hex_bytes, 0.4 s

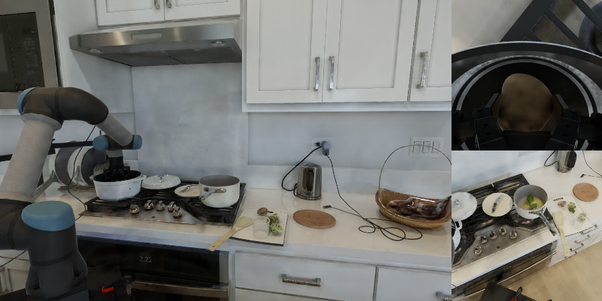R -606 415 1352, 1 100 1, 87 -1 49, 59. Camera 512, 0 17 99, 100 1 0

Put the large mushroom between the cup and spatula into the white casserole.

7FB8007FA8008008004FC
